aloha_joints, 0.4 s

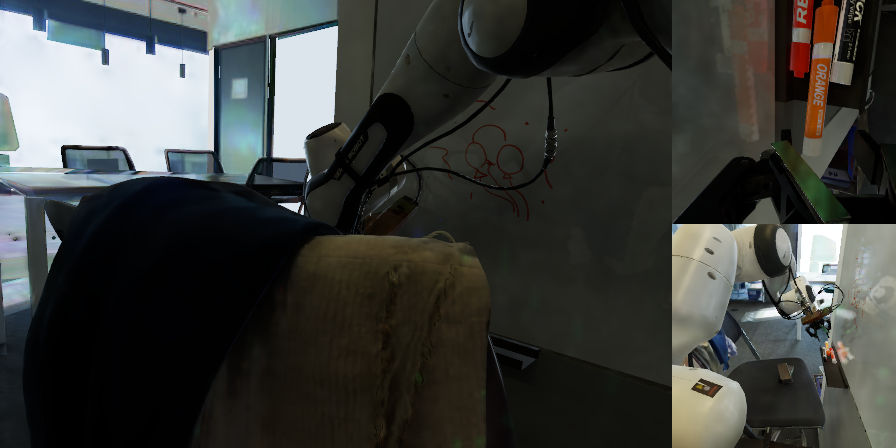R joints -4 43 -14 -84 -23 134 -4, 706 -281 169, 3 -45 -89, -6 89 -45, 50. Camera 103 403 439, 71 -68 -15, -69 -73 5
[-0.075, 0.751, -0.251, -1.470, -0.395, 2.332, -0.063, 0.57]

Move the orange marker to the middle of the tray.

[-0.089, 0.841, -0.256, -1.378, -0.381, 2.324, -0.046, 0.57]
